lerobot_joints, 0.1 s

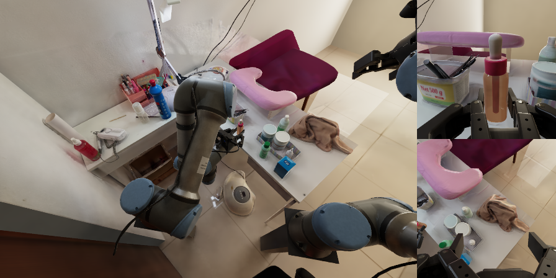R joints -73 -53 -112 -76 82 14, 369 -370 434, 49 0 -87, -1 -100 0, 87. L joints -104 -156 -137 103 74 1, 440 -21 48, 85 -51 -16, -51 -86 0, 32. Camera -118 2 763, 56 16 -82, 16 -98 -8
{"right_j1.pos": -73.4, "right_j2.pos": -52.8, "right_j3.pos": -112.4, "right_j4.pos": -76.3, "right_j5.pos": 82.2, "right_j6.pos": 14.1, "right_grip.pos": 99, "left_j1.pos": -104.0, "left_j2.pos": -155.6, "left_j3.pos": -136.7, "left_j4.pos": 103.1, "left_j5.pos": 73.6, "left_j6.pos": 1.4, "left_grip.pos": 37}

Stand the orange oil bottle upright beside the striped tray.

{"right_j1.pos": -73.4, "right_j2.pos": -52.8, "right_j3.pos": -112.4, "right_j4.pos": -76.3, "right_j5.pos": 82.2, "right_j6.pos": 14.1, "right_grip.pos": 99, "left_j1.pos": -108.8, "left_j2.pos": -160.1, "left_j3.pos": -129.1, "left_j4.pos": 101.3, "left_j5.pos": 76.7, "left_j6.pos": 0.9, "left_grip.pos": 0}
